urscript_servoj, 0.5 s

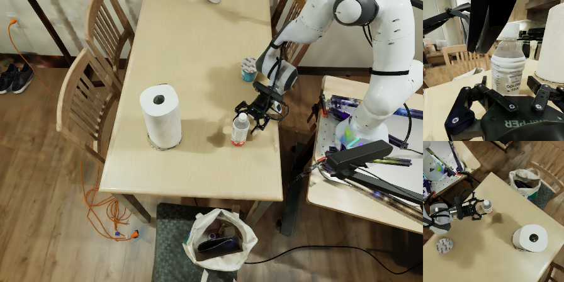R joints -33 36 18 -139 93 104 7, 472 146 104, 39 92 -6, 92 -39 0, 87. Camera 436 758 1144, 12 -44 -89, -96 -28 1
servoj([-0.5769, 0.6277, 0.3118, -2.4252, 1.6263, 1.8185, 0.1228])
rq_move(1)

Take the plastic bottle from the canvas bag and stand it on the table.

servoj([-0.6605, 0.5056, 0.2372, -2.4964, 1.4987, 1.7299, 0.1832])
